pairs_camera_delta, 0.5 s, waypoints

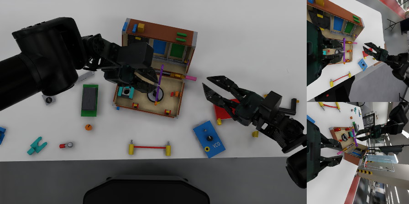R 160 -57 781, -71 -55 43, 66 -74 15, 20. L 2 -52 757, 59 25 77, -18 97 -18, 11. Camera 843, 2 -17 -98

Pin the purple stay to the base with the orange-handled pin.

R: position x=+0 y=+0 z=+0 rotation rx=+0.1 ry=-0.1 rz=+0.0 grip=+1 | L: position x=+49 y=-16 z=+18 rotation rx=-0.5 ry=+7.1 rz=-0.1 grip=-11
